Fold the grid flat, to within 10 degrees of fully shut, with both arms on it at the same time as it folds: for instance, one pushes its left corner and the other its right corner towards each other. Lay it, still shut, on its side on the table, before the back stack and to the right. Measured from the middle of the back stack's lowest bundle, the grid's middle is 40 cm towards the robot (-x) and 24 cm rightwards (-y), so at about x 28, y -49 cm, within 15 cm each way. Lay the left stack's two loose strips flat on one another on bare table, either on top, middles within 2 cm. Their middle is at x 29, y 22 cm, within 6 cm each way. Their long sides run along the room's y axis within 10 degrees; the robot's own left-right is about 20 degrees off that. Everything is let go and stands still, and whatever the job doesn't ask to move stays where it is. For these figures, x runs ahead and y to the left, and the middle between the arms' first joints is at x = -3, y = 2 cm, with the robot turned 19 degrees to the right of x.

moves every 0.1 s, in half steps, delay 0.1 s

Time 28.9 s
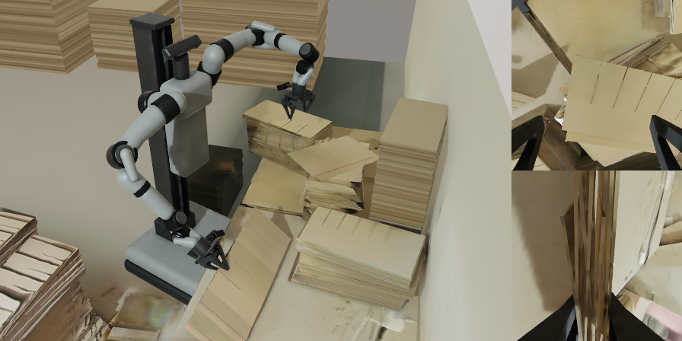C534 R476810551571564470560423478020e392713584 L544738701500600500574500567089e500672757

R489528502501498502540
R484538501501498502540
R488542511503498501540
R492540510504498499529
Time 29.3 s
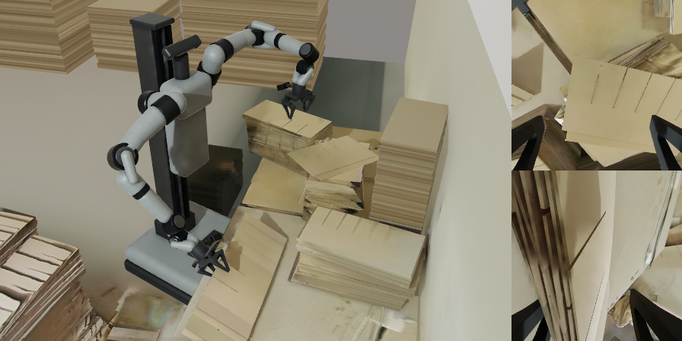C534 R473815550570566471562425478073e392716584 L544738701500600500574500567089e500672757

R491538508504498499517e491538508
R490536507e488540511
R484542513503498501500
R481548518507498503500
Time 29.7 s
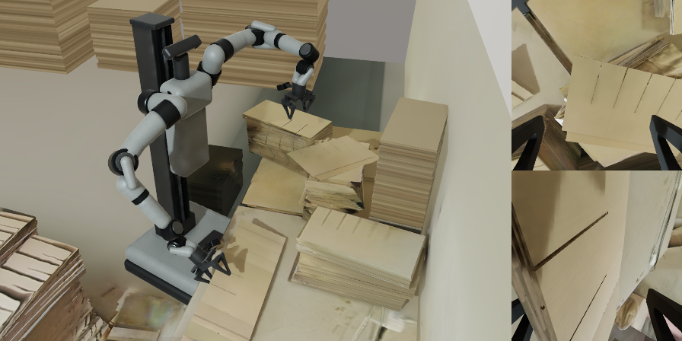C534 R471822551570565472562424479089e392722586 L544738701500600500574500567089e500672757

R484546513
R485526510502498499500
R479514512
R470504513e473502506
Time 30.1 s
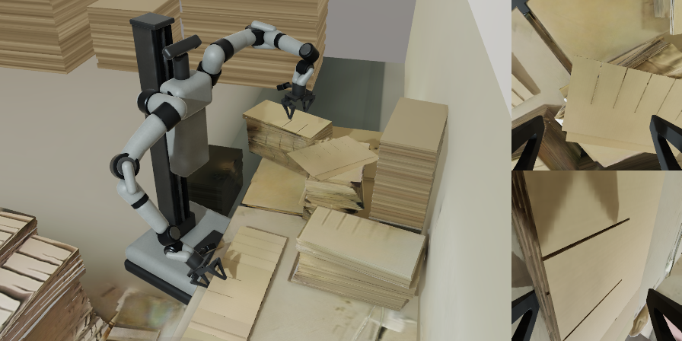C534 R468828553570566475562425477089e391725587 L544738701500600500574500567089e500672757

R464502514e468498507
R472478526503500508500
R486454533506500513500
R504422536507502514500
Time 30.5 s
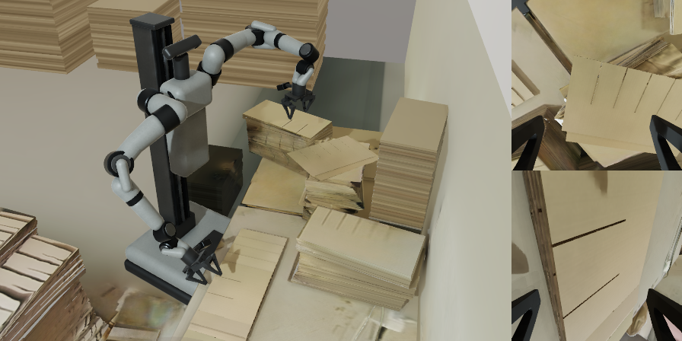C534 R464824560569569477565428477089e387719586 L544738701500600500574500567089e500672757

R511406524504502517500
R514402529504502517500
R512406533505502518500
R503446519503502512500
